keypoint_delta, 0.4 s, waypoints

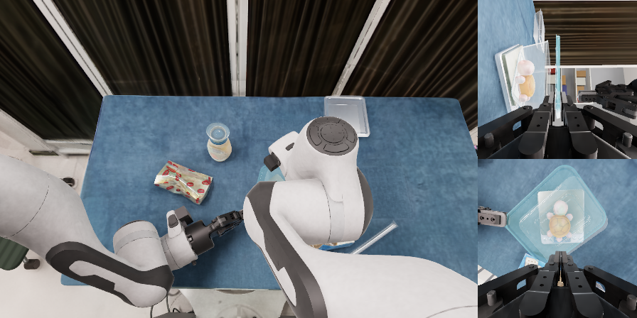R 126 703 194, 1 100 0, 82 -1 57, 2. L 12 767 173, 89 0 46, 0 -100 0, 7. Camera 864, -1 92 39, 100 1 0

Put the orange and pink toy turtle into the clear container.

R500500500504500503496500497 L501503501499504503499491503
